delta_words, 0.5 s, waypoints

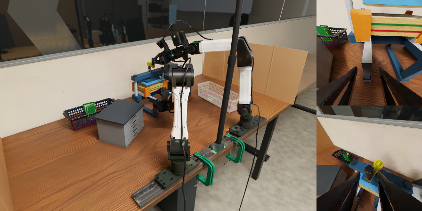R -20 312 1139, -85 38 37, 40 0 92, 36. L -7 548 1048, -64 34 69, 72 -2 69, 50. Camera 646, 0 47 88, 100 1 0

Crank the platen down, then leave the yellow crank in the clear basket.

R left 12 down 1 away 6 cw 1 close 5 L left 10 down 6 away 10 tipnear 1 tipleft 1 open 1
